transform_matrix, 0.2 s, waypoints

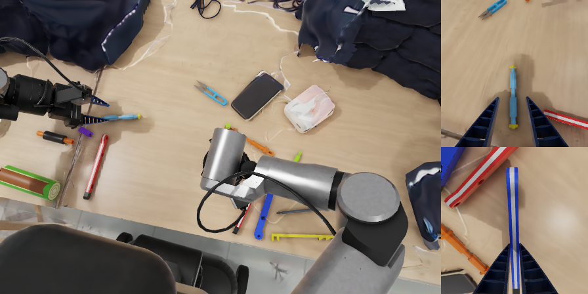R 328 -96 42, 13 -1 -99, -66 75 -10, 12. L 389 275 59, 22 -67 -71, -95 -31 0, 40. Camera 189 -120 911, 21 6 -98, 26 -97 0
right matrix: -0.741 -0.659 0.130 0.328 -0.666 0.746 -0.013 -0.096 -0.089 -0.096 -0.991 0.042; gripper: 0.012
left matrix: 0.222 -0.949 0.222 0.389 -0.670 -0.314 -0.672 0.275 0.708 0.000 -0.706 0.059; gripper: 0.040

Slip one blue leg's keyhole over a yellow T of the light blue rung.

right matrix: -0.895 -0.439 0.082 0.327 -0.441 0.897 -0.015 -0.089 -0.067 -0.050 -0.997 0.032; gripper: 0.000
left matrix: 0.223 -0.949 0.222 0.389 -0.669 -0.315 -0.673 0.275 0.709 0.001 -0.706 0.059; gripper: 0.041
